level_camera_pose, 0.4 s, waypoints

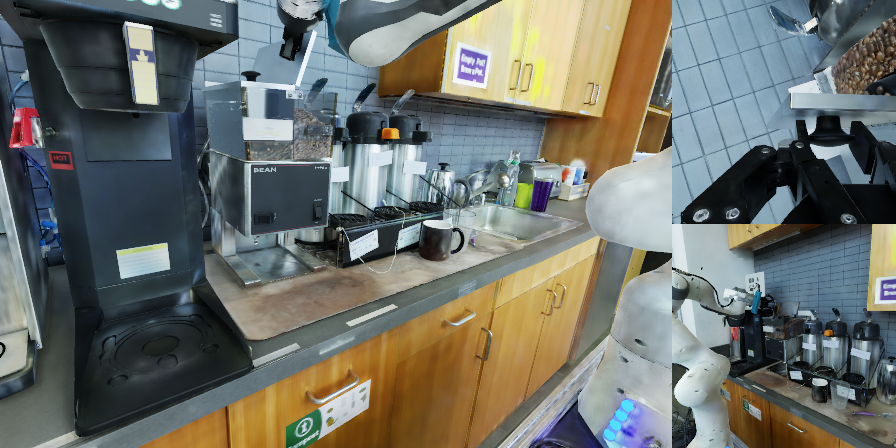R -93 -154 738, -21 23 95, -23 93 -28, 36. Camera 350, 1 28 96, 100 -4 0
R477461434479523595477593472036

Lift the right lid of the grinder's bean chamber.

R484465439466538586446567449000
